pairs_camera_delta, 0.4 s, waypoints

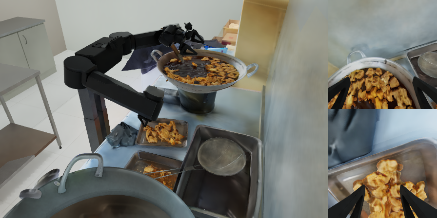R -96 80 1404, -2 85 53, 46 -46 76, 56. L 181 -320 1252, 88 47 -7, -43 74 -52, 99. Camera 924, 0 -83 -56

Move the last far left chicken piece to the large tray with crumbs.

R: position x=-8 y=+3 z=+10 rotation rx=+0.6 ry=-0.5 rz=+1.3 grip=-1
